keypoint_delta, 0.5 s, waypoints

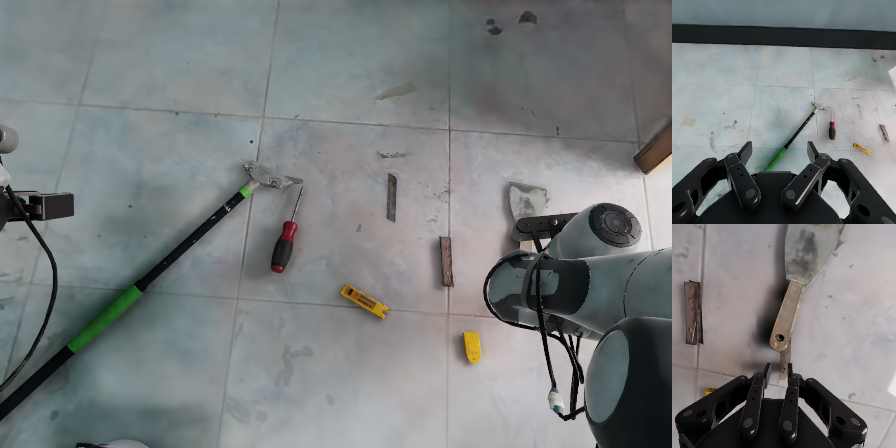R 362 1068 275, 0 100 -1, 99 0 11, 31. L -386 699 305, 5 88 47, 100 -3 -5, 89. Camera 1090, 0 93 36, 100 0 0

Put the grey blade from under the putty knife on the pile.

R507510506494500501503500502 L500500500504500500495500500
